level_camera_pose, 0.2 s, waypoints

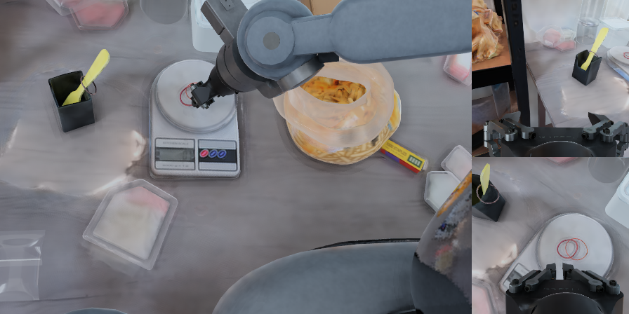R 95 772 457, -20 95 23, 76 0 65, 10. L -275 745 271, 25 58 78, 96 -2 -30, 103. Camera 853, 18 89 42, 98 -20 0
R524693364480595523576500565010 L431686318525558578596498470103

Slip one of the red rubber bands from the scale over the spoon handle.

R520696368480595523576500565009
